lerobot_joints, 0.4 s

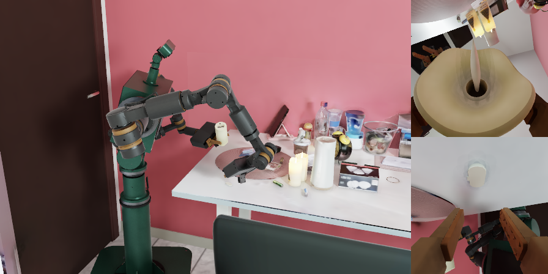R joints 34 82 95 76 29 71 30, 433 -173 52, -48 60 -64, -80 -60 4, 31. L joints -57 -129 141 -150 -19 58 -85, 403 96 109, 72 -68 9, 59 68 44, 52. Base. Camera 378 -1812 812, -3 94 -34, 100 3 0
{"right_j1.pos": 34.4, "right_j2.pos": 81.6, "right_j3.pos": 95.1, "right_j4.pos": 76.3, "right_j5.pos": 28.7, "right_j6.pos": 71.1, "right_j7.pos": 30.3, "right_grip.pos": 44, "left_j1.pos": -57.5, "left_j2.pos": -128.5, "left_j3.pos": 140.7, "left_j4.pos": -149.5, "left_j5.pos": -18.5, "left_j6.pos": 58.0, "left_j7.pos": -84.6, "left_grip.pos": 72, "forward.pos": 0.0, "left.pos": 0.0, "turn_left.pos": 0.0}

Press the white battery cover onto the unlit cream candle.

{"right_j1.pos": 41.7, "right_j2.pos": 89.6, "right_j3.pos": 97.6, "right_j4.pos": 82.3, "right_j5.pos": 16.1, "right_j6.pos": 56.8, "right_j7.pos": 47.8, "right_grip.pos": 44, "left_j1.pos": -57.5, "left_j2.pos": -128.5, "left_j3.pos": 140.7, "left_j4.pos": -149.2, "left_j5.pos": -18.5, "left_j6.pos": 57.9, "left_j7.pos": -84.5, "left_grip.pos": 15, "forward.pos": 0.0, "left.pos": 0.0, "turn_left.pos": 0.0}
